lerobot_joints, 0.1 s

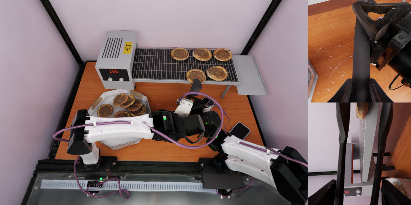R joints 41 54 9 43 18 92, 273 -142 199, 93 38 -6, -6 1 -100, 46. L joints -82 101 92 -53 -39 -50, 162 -98 232, 68 -28 -68, -37 -93 1, 18. Camera -147 1 851, 52 2 -85, 2 -100 -2
{"right_j1.pos": 40.7, "right_j2.pos": 54.4, "right_j3.pos": 8.5, "right_j4.pos": 42.8, "right_j5.pos": 18.0, "right_j6.pos": 92.3, "right_grip.pos": 52, "left_j1.pos": -81.9, "left_j2.pos": 101.4, "left_j3.pos": 92.4, "left_j4.pos": -52.5, "left_j5.pos": -39.0, "left_j6.pos": -50.2, "left_grip.pos": 20}

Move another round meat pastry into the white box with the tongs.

{"right_j1.pos": 40.9, "right_j2.pos": 54.0, "right_j3.pos": 9.0, "right_j4.pos": 43.3, "right_j5.pos": 18.0, "right_j6.pos": 92.4, "right_grip.pos": 50, "left_j1.pos": -81.9, "left_j2.pos": 102.0, "left_j3.pos": 91.6, "left_j4.pos": -51.7, "left_j5.pos": -39.0, "left_j6.pos": -49.4, "left_grip.pos": 13}
